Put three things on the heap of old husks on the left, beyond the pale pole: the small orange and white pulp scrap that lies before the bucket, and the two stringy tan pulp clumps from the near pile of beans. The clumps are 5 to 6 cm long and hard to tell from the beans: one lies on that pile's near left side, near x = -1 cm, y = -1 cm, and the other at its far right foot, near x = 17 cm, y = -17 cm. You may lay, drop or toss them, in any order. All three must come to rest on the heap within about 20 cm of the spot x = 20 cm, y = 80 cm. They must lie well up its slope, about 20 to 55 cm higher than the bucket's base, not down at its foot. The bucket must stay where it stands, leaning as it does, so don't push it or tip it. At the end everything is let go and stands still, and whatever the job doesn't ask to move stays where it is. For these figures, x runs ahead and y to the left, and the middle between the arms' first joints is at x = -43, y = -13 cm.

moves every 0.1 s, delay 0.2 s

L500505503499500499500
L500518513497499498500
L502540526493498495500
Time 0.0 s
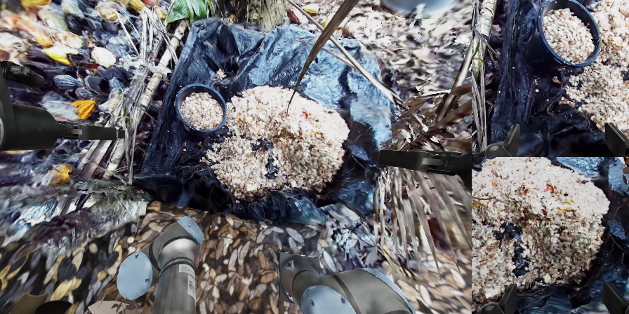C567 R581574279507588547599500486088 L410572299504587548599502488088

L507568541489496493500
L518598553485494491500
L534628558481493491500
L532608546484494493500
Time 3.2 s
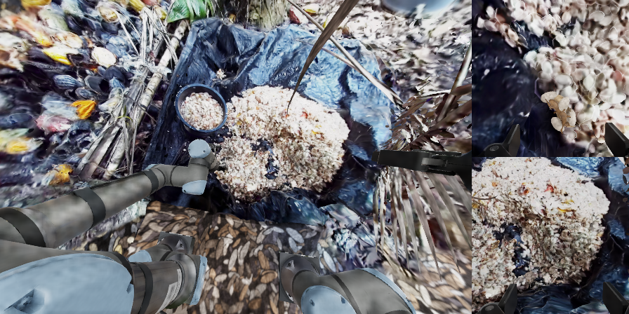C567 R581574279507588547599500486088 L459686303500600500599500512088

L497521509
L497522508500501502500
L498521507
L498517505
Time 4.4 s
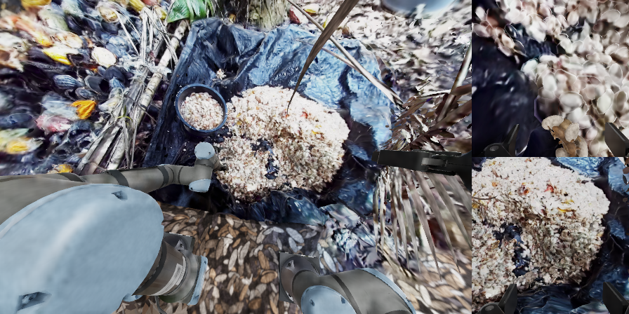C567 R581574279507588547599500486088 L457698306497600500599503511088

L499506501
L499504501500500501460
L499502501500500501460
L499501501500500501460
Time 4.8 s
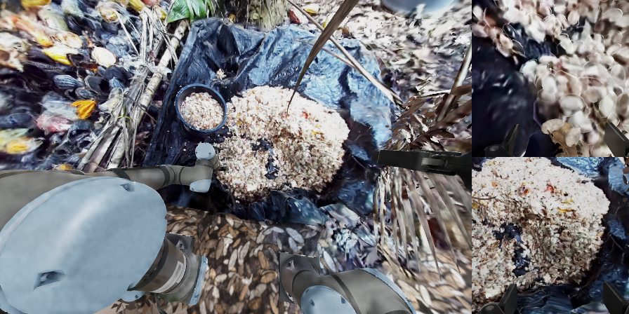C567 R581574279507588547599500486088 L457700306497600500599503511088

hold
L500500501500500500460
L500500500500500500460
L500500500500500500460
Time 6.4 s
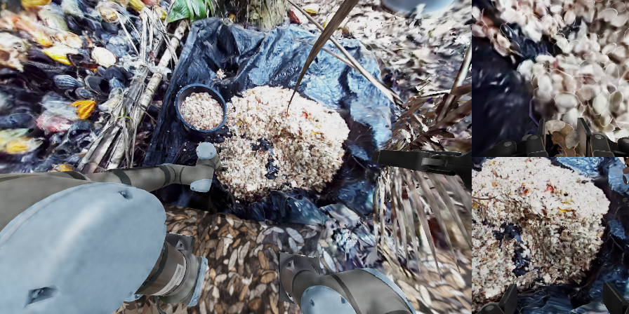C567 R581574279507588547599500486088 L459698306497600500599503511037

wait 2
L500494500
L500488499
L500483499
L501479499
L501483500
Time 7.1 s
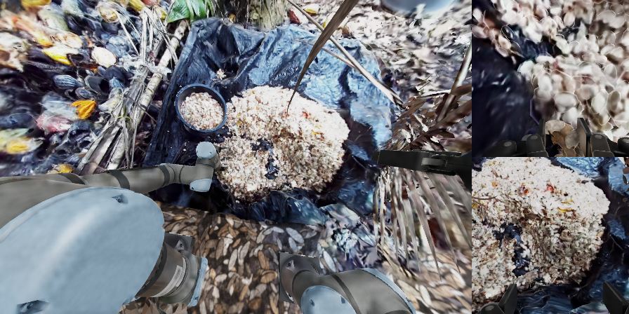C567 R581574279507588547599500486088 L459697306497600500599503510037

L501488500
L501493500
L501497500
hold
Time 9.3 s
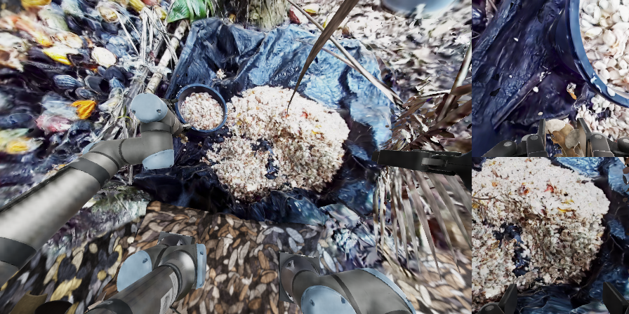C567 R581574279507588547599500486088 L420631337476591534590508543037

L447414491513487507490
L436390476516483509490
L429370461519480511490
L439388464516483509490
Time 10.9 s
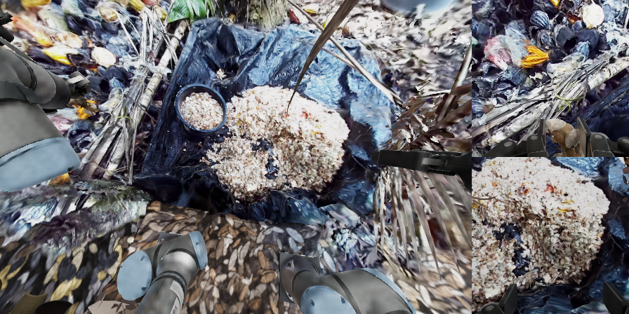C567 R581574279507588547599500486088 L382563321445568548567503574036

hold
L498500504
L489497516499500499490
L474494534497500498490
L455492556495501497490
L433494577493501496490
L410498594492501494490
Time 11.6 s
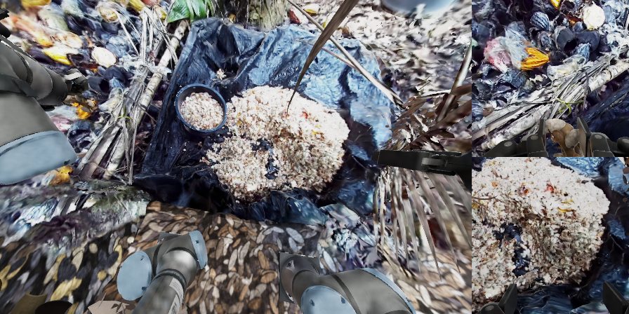C567 R581574279507588547599500486088 L379562324445569547567503574036

L424501577494501495490
L406509584494501494490
L388520587494502493490
L407519569495501495490
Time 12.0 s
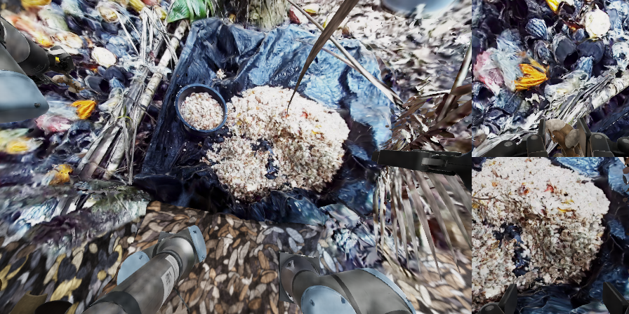C567 R581574279507588547599500486088 L362561343448574544568505573036

L387530573495502494490
L415526552496501495490
L395537555496501494490
L377550554496501493490
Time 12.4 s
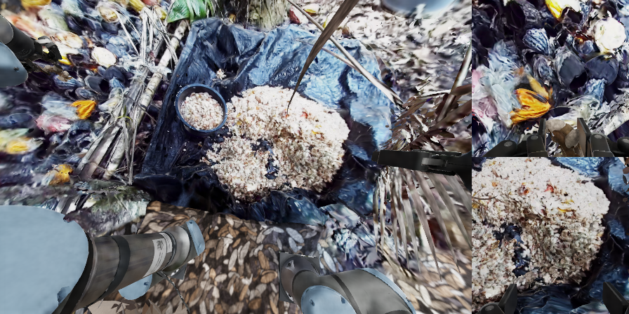C567 R581574279507588547599500486088 L337565361452578541569505572036

L398543542497501494490
L386553539497501494490
L385559532498501494490
L409549523498501495490
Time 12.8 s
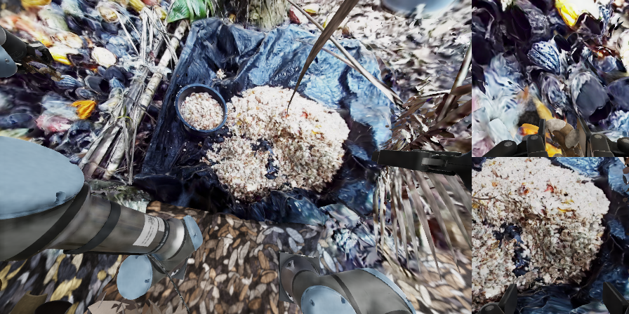C567 R581574279507588547599500486088 L312574373456581539570503572036

L410552518499501495490
L422548512499501495490
L437540508499501496490
L456530505
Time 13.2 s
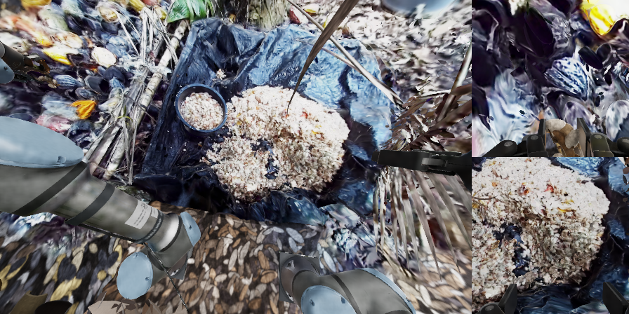C567 R581574279507588547599500486088 L288586379460584538570502571036

L473519503
L486511502
L493507502
L497504501
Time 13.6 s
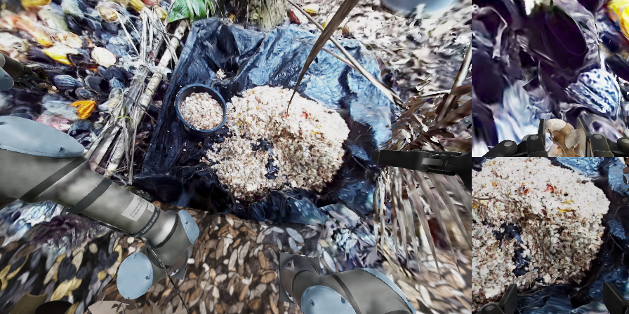C567 R581574279507588547599500486088 L275593381462585537571500571036

L499503501
L500503501
hold
hold
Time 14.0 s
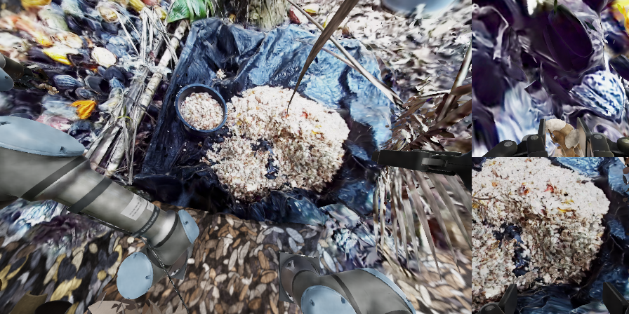C567 R581574279507588547599500486088 L274595381463585537571500571036

hold
hold
hold
L500495500500500500540
L500491500500500500540
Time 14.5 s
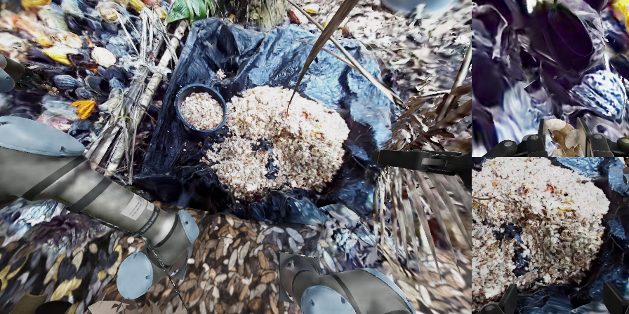C567 R581574279507588547599500486088 L274595381463585537571500570036

L500491500500500500540
L500492500500500500540
L500496500500500500540
L500498500500500500534
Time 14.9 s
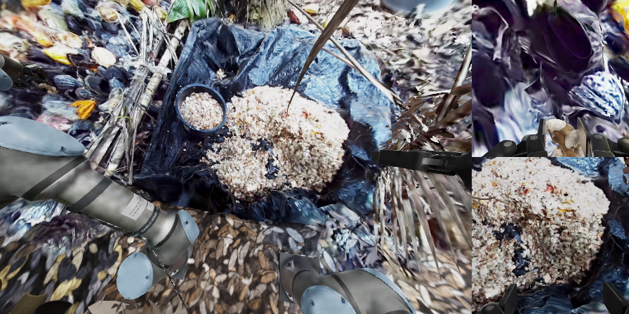C567 R581574279507588547599500486088 L274594381463585537571500570045

L500499500500500500519
L500500500500500500512
L500500500500500500512
L500501500500500500506
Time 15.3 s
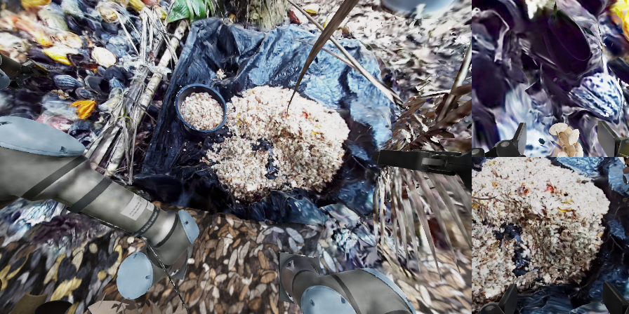C567 R581574279507588547599500486088 L274593381463585537571500570079

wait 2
L513500506499503501500
L547498521497511502500
L601494540494523503500
L595492536494522503500
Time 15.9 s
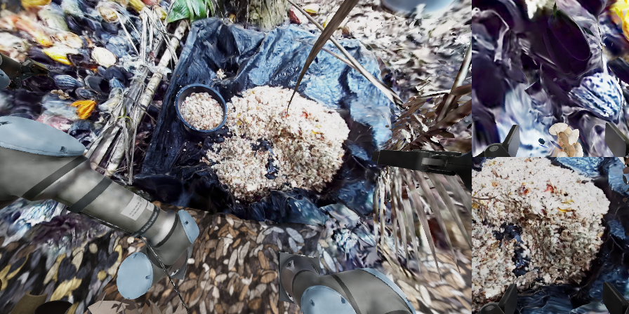C567 R581574279507588547599500486088 L275593382463585537571500570088

L647488547492534505500
L618491534493527504500
L670489538491539506500
L635491527493531505500
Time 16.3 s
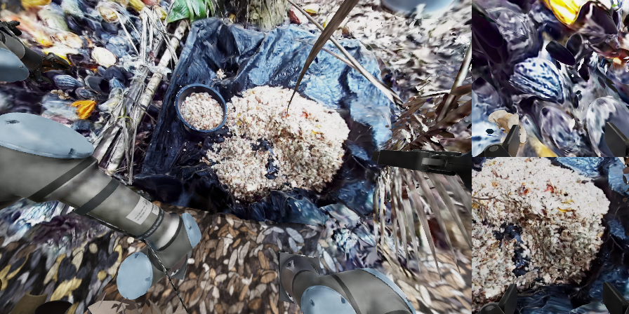C567 R581574279507588547599500486088 L298592391469586540583505555088

L603492518495524504500
L649491515492534506500
L619493509494527504500
L683492501491543507500
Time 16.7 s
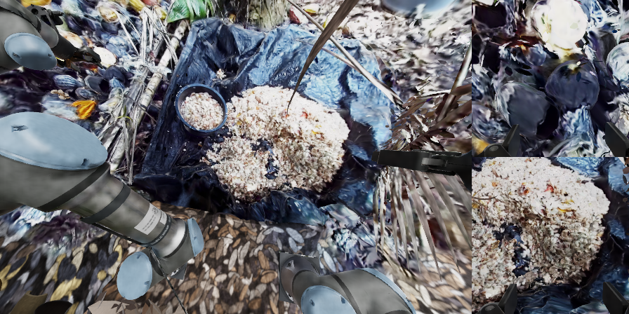C567 R581574279507588547599500486088 L331591399476588541594511531088

L647493497493535506500
L612494495495527505500
L650494481494537507500
L616495482495528505500
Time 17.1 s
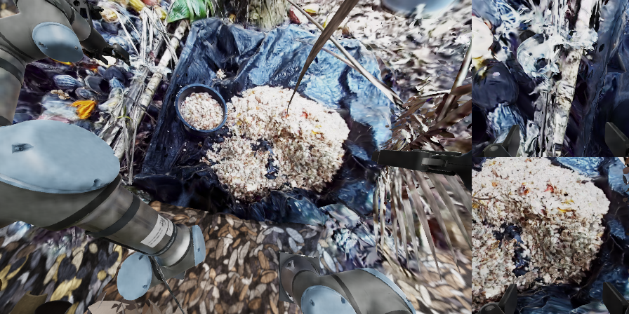C567 R581574279507588547599500486088 L366589402484590541599516502088

L665495464493542508500
L630496468495533506500
L597497473496525505500
L618497458496532506500
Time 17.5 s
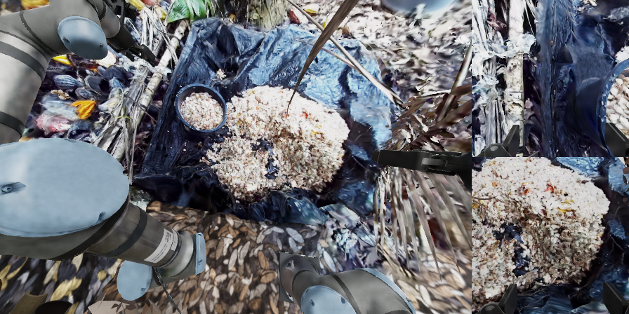C567 R581574279507588547599500486088 L398589398491591540595520475088

L634498444495537507500
L614498450496532506500
L612498445496532506500
L586499453497526505500
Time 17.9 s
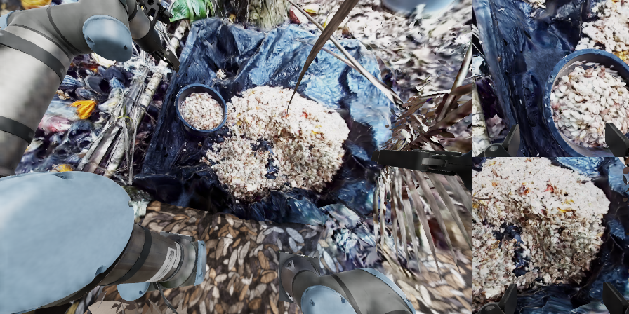C567 R581574279507588547599500486088 L427589390497592538583523450088

L560499466498518504500
L537499477499512502500
L520498487500506501500
L510498493500503501500
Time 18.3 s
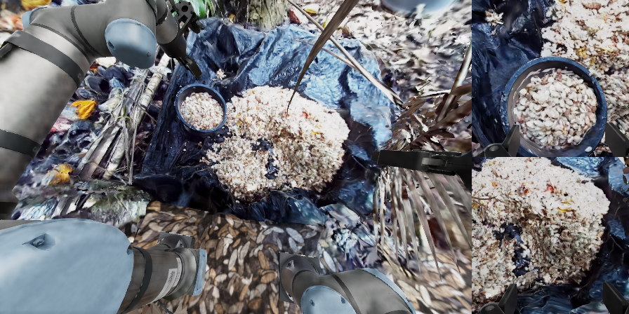C567 R581574279507588547599500486088 L450589379502593536569525432088

L505498496
L503498498
L501498498
L500498499
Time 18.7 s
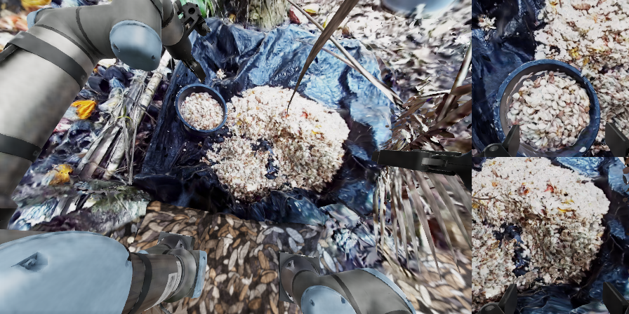C567 R581574279507588547599500486088 L453589377503594535566525429088

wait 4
L508515503499503500500
L533558508495513503500
L568620507490526506500
L565615506490525506500
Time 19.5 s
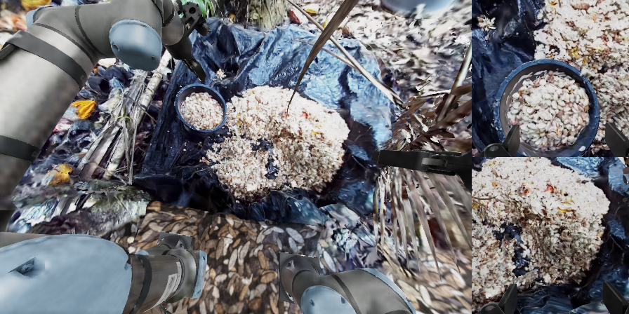C567 R581574279507588547599500486088 L454589376502594535565525429088

L552593503492520504500
L574633490489528506500
L558606489491522505500
L588664467487535508500
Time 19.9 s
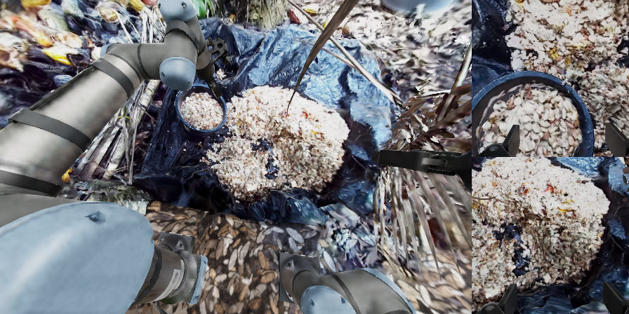C567 R581574279507588547599500486088 L468613378504596528550522416088

L571633469489528506500
L554603473492522505500
L567637450489530506500
L551608458491524505500
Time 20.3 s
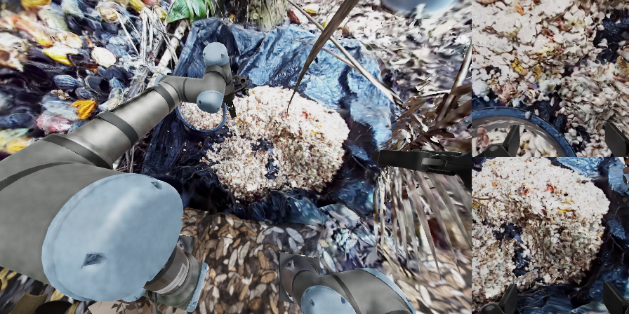C567 R581574279507588547599500486088 L485644374505598518528516405088

L540586465493519504500
L549615443491526505500
L537590454493520504500
L544612435491525505500
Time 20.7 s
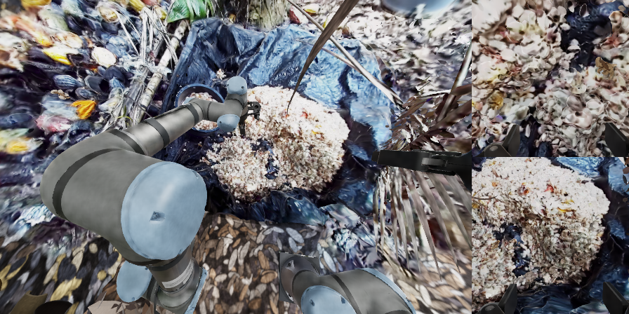C567 R581574279507588547599500486088 L498669365504599510508510401088

L532586448493519504500
L527577450493518503500
L518553465495512502500
L511534477497508501500
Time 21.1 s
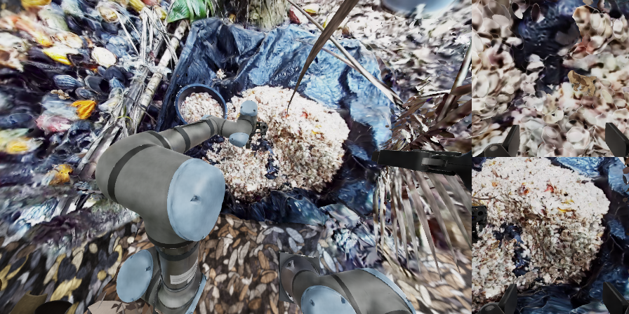C567 R581574279507588547599500486088 L508692353501600504489504401088

L506520486498504501500
L503512492
L501507495
L500505497
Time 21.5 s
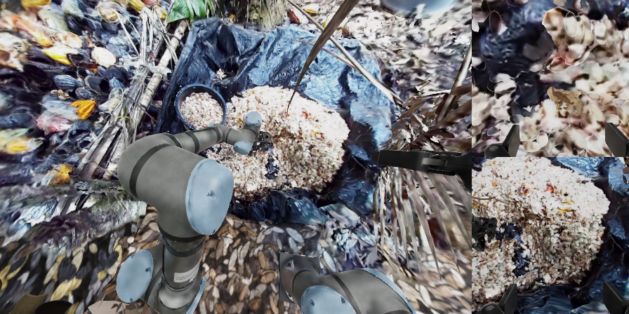C567 R581574279507588547599500486088 L511701346500600501482501402088

L500504498
L500502499
hold
hold
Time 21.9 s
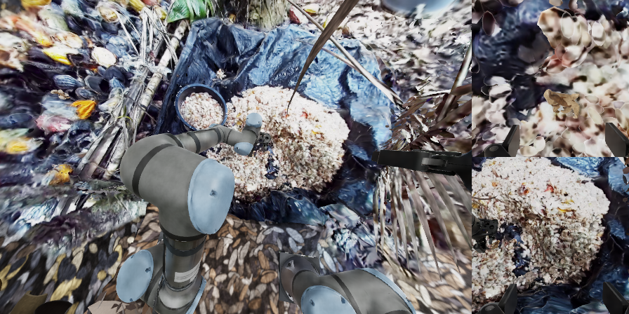C567 R581574279507588547599500486088 L512703345500600500481500402088

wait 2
L503504499
L506509497500498500500
L508514496500497500500
L510517496500496500500
L509519497500495500500
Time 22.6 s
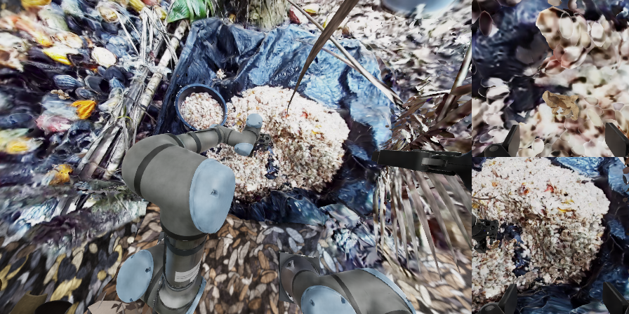C567 R581574279507588547599500486088 L512704345500600500481500402088

L508519497500495500500
L506516498500496500500
L505515498
L504515499
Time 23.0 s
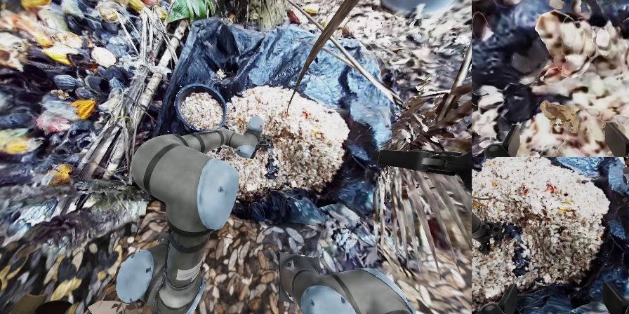C567 R581574279507588547599500486088 L514708344500600500485499401088

L503511500
L502510500
L502509500
L502508500
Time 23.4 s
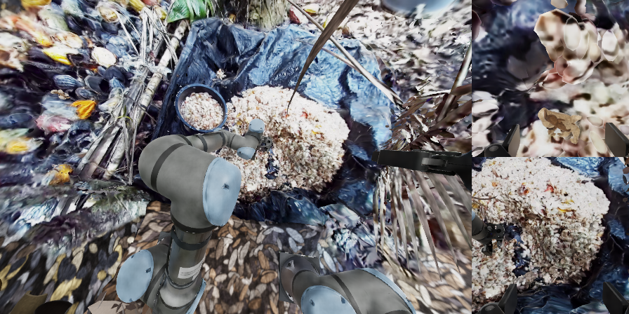C567 R581574279507588547599500486088 L515712343500600499487499401088

L501508501
L501507501
L501506501
L501504501500500499460
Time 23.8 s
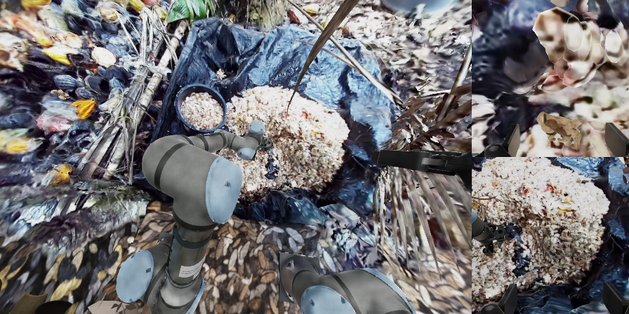C567 R581574279507588547599500486088 L515714343500600499487499401088

L501502501500500499460
L501501501500500499460
hold
L500500501500500500460
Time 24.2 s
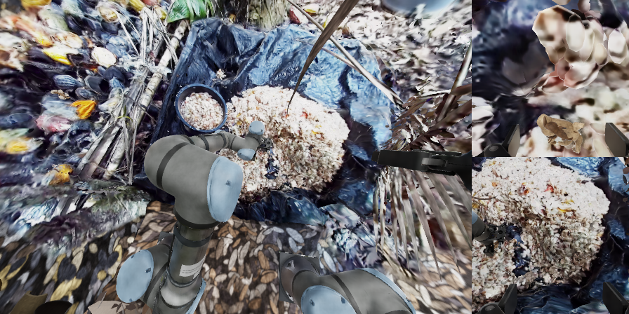C567 R581574279507588547599500486088 L515715343500600499487499401084

L499500501500500500460
L499500500500500500460
L499500500500500500460
L499500500500500500460
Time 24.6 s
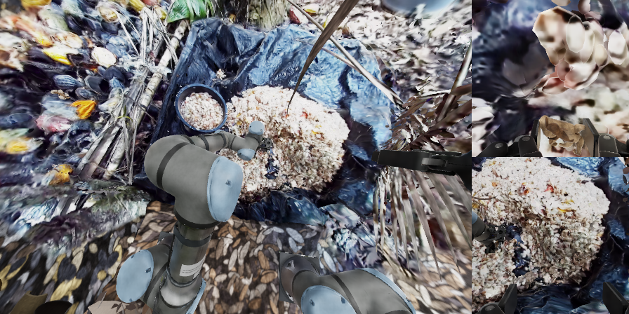C567 R581574279507588547599500486088 L516715343500600499487499401047

L499500500500500500460
L499500500500500500460
L500500500500500500460
hold
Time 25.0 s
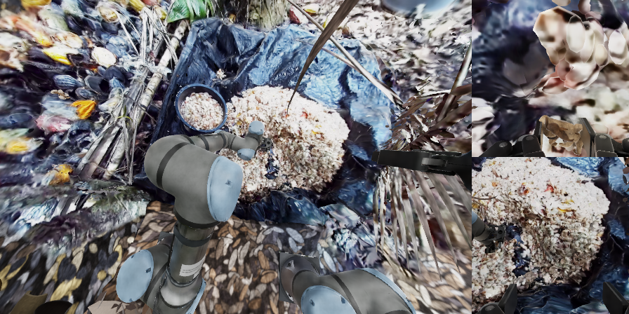C567 R581574279507588547599500486088 L516715343500600499487499401043

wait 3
L500496500
L500492500
L500488500
L500484500
L500481500
L500481500
L500485500
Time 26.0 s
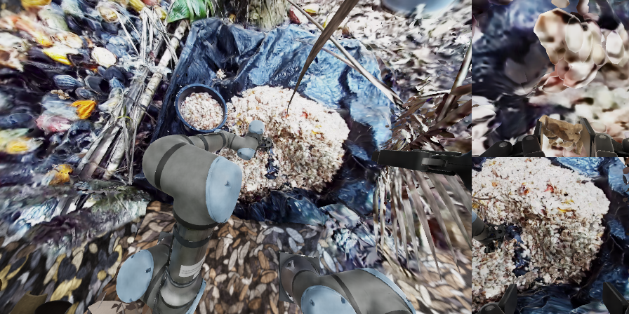C567 R581574279507588547599500486088 L515714343500600499487499401043

L500489500
L500492500
L500495500
L500496500
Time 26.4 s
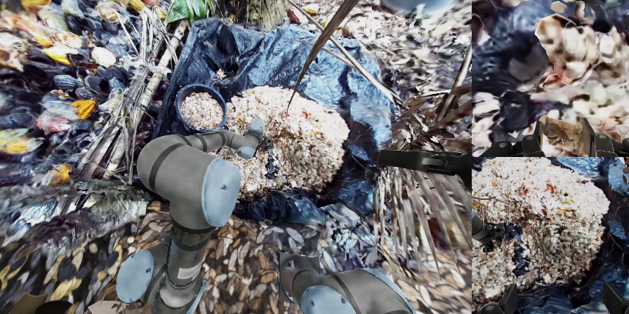C567 R581574279507588547599500486088 L515710343500600499487499401043

L500498501
hold
hold
hold
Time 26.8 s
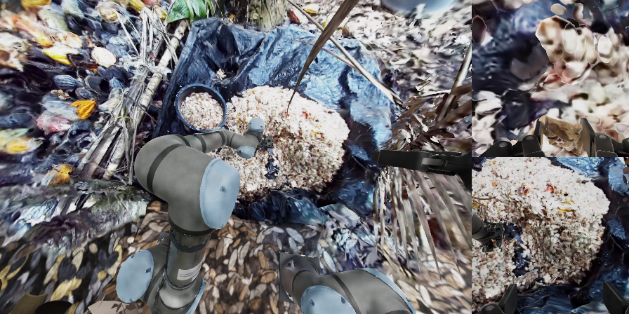C567 R581574279507588547599500486088 L515709343500600499487499401043

hold
L497495503501501500490
L488479509502503500490
L474454517503507500490
L456423524504511500490
L437394528506515501490
L446410522505513501490
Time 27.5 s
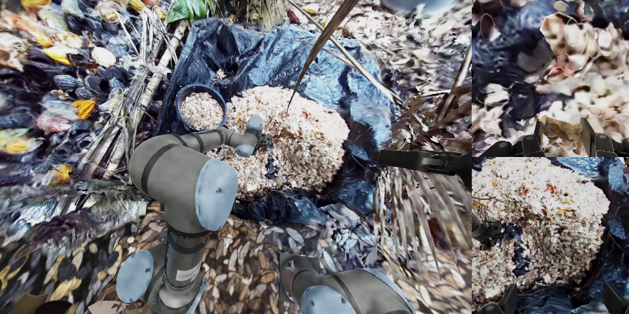C567 R581574279507588547599500486088 L513704346500600501484501401043

L432393519506515502490
L418379512507518502490
L432401507506515502490
L418386500507518503490
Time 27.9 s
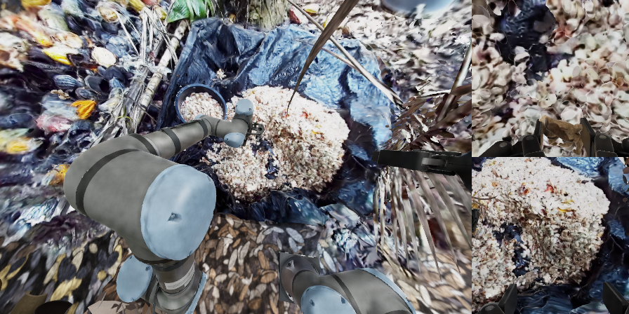C567 R581574279507588547599500486088 L499681352500600505473505404043

L439416496505513503490
L425402487506516504490
L414391476506518505490
L429411477505515505490
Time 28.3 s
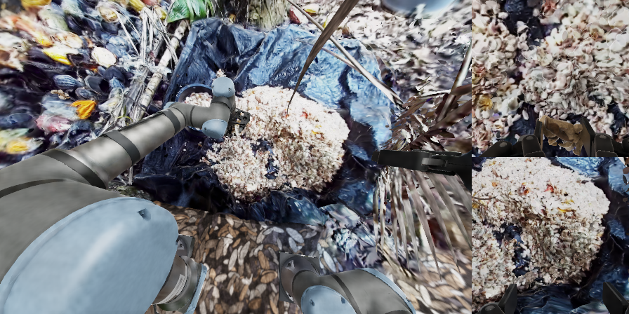C567 R581574279507588547599500486088 L481655353499599511460510409043

L421405467505517506490
L421407457505518507490
L438428464504514506490
L439429457504514506490
